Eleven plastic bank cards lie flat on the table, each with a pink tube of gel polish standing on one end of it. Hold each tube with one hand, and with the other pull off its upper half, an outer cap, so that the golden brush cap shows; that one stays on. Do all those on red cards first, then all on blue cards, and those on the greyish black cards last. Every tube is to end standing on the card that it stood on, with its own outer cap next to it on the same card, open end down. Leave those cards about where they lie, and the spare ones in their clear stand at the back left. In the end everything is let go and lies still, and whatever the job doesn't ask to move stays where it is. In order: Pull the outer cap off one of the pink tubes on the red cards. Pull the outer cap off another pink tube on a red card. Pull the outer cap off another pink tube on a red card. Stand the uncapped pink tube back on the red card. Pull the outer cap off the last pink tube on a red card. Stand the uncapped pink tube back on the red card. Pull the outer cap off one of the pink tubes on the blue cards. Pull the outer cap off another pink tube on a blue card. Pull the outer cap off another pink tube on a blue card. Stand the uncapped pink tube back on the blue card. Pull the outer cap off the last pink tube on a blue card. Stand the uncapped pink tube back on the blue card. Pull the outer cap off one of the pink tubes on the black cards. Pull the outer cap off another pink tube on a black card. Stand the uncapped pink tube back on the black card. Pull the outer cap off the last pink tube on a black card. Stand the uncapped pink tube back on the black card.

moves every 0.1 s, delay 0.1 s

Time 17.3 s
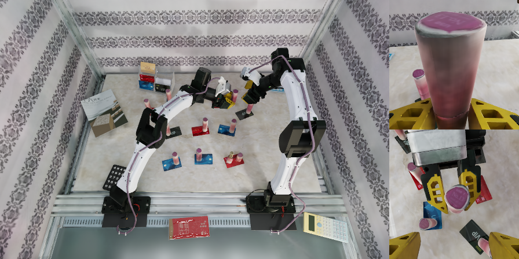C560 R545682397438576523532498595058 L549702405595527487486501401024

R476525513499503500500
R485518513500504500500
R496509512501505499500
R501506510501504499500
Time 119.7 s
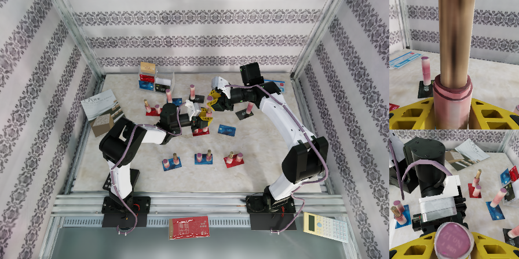C560 R507668377410542513509489599024 L521698386597505524524495403024

R496485500496498500490 L496517495493500504490
R506492499495498499490 L496514495495500503490
R515499499495499498490 L496513495495500502490
R526515503495502498490 L496503495505500498490
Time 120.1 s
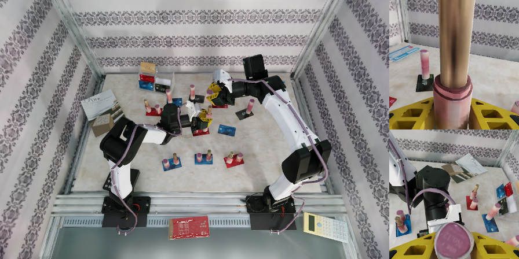C560 R506658376408538511506486599024 L521700386597508524524493403024

R536526508496505499490 L496494496514500494490
R537548519498511498490 L497499497512500494490
R534564528501515496490 L498504498508500494490
R525580534502516496490 L498503498505500496490
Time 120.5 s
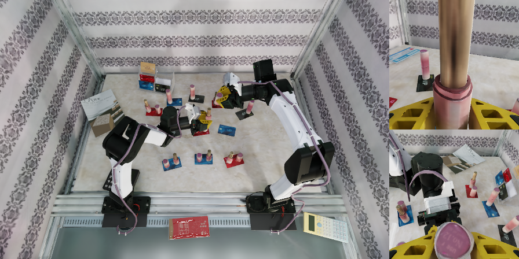C560 R516667377410540515513492599024 L520702385597505524524496403024

R522590541501517495490 L498499498503500497490
R521591539502517495490 L498494498503500497490
R521589538503517495490 L498492498503500497490
R517588532503514496490 L498494498503500497490
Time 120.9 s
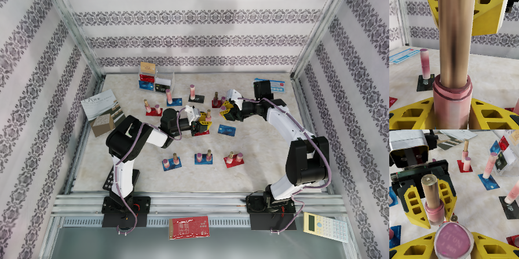C560 R522694382413543524524495597024 L520704385597503524524498403024

R514586526502512496490 L498495498
R509573520502508497490 L498497498
R507562516502506497490 L498499499
R507545513500505497490
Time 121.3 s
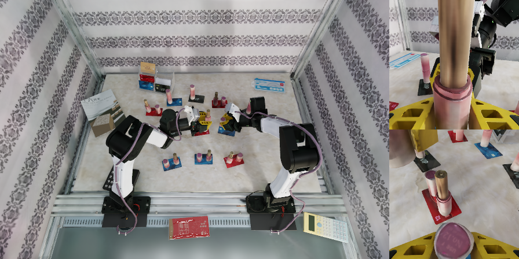C560 R524719384415545528530497595024 L520702385597501524524500403024

R508536508497505497490
R508526507497505497490
R508522505497505497490
R508521504496505497490
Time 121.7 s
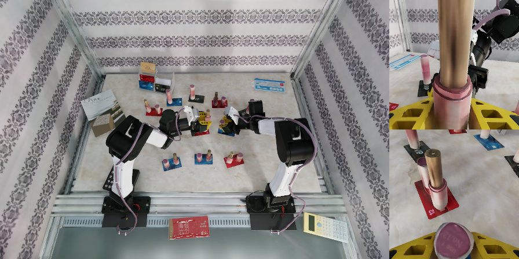C560 R524724386415545528530496595024 L520702384597500524524500403024

R508521503496505497490
R508522503495505497490
R508522503495505496490
R507525502496504497490
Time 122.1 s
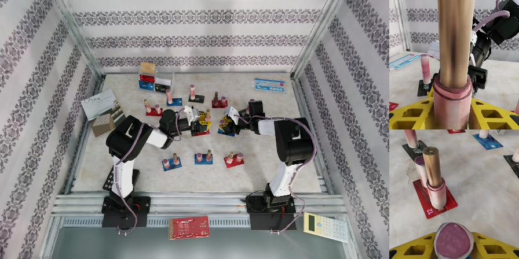C560 R525726386416545529531497595024 L520702384597500524524500403024

R505523502498503497490
R503515502
R501507503
R501501503
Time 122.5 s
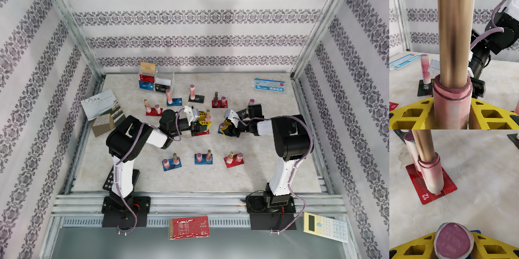C560 R526733386418549529533500594024 L520702384597500524524500403024

R500500502
hold
hold
hold
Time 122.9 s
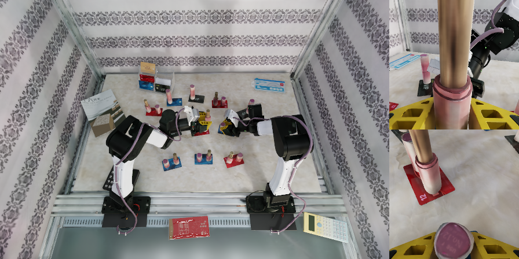C560 R526732386418549530534498594024 L520702384597500524524500403024

hold
hold
R500501500499500500536
R500501499499500500536
R500501500499500500528
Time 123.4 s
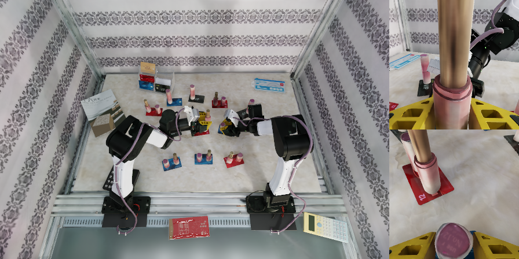C560 R526733387418549531534498594043 L520702384597500524524500403024

hold
hold
hold
hold
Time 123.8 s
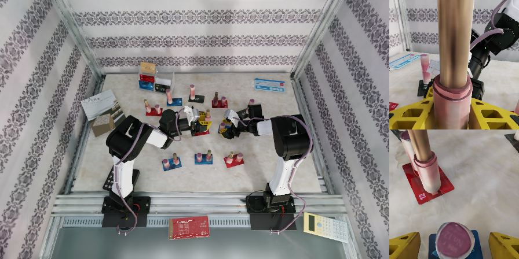C560 R526733386418549530534499594058 L520702384597500524524500403024

R503491495499498501500
R505482489498497502500
R513466483497496502500
R518447480498494503500
R512423475499491504500
R504409470499487504500
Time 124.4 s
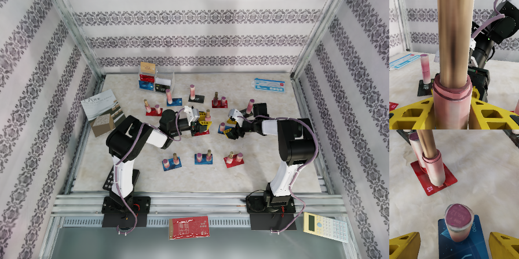C560 R532727384419551529535503593058 L520702384597500524524500403024

R489403463498483504495
R481403457497481504495
R478411457497482504494
R477417458497482504500
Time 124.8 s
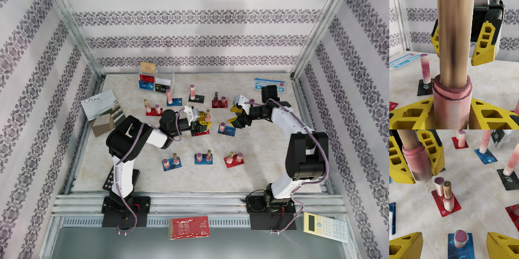C560 R531698381416549523525499597053 L520702384597500524524500403024

R475434468497485503500
R474448478498487502500
R470479488499492501500
R467505498499496500500
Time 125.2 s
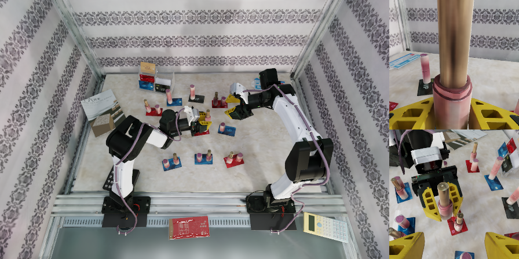C560 R524678377414548514514496599051 L520702384597500524524499403024

R474515497497498500500
R483514498
R492506499
R496500499
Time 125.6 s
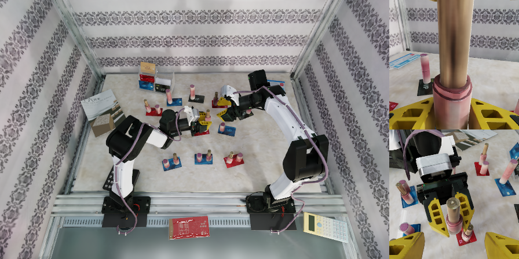C560 R517682376414549510511500599051 L520702384597500524524499403024

R496497498
R496496497
R496496496
R496497496
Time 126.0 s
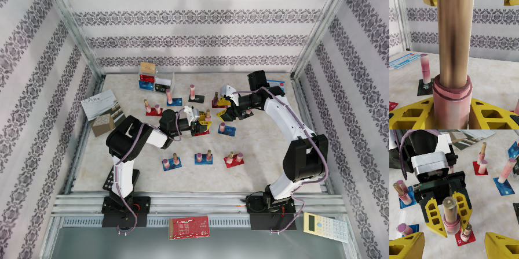C560 R517683376414549511512499599051 L520702384597500524524499403024

R497497496
R499497497
R500496498
R500496498
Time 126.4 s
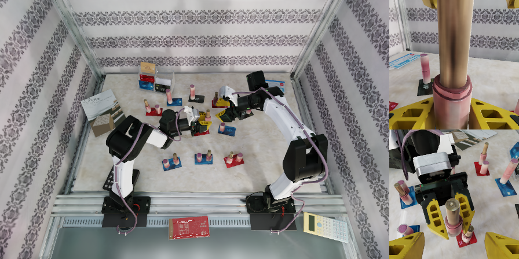C560 R516683376413549510511499599051 L520702384597500524524499403024

R500495498
R500495498
R500496499
R500498499
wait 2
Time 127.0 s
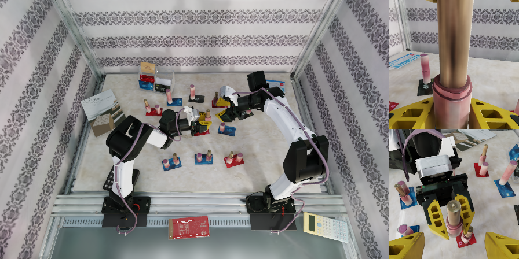C560 R516682375413549510511498599051 L520702384597500524524499403024

hold
R493505505
R486510509501501500500
R476517510
R470525512500503500500
R475523509498502500500
